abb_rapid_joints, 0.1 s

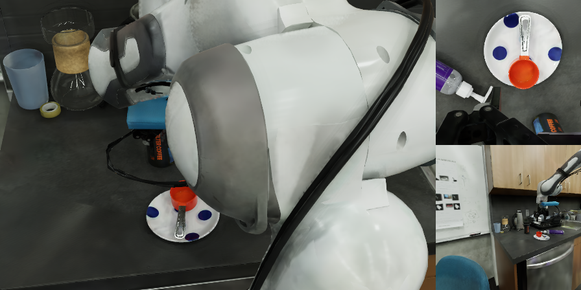R joints 15 -15 -4 -142 -3 131 21, 452 82 166, 5 0 -100, 15 99 1, 80. Camera -303 104 831, 75 -9 -65, -12 -99 0
MoveAbsJ [14.8,-15.3,-4.2,-141.6,-2.7,130.5,20.9], vmax, fine, tool0;
g_MoveTo 79.8;

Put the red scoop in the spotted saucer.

MoveAbsJ [14.4,-14.9,-3.9,-140.8,-3.4,130.0,21.2], vmax, fine, tool0;
g_MoveTo 79.6;
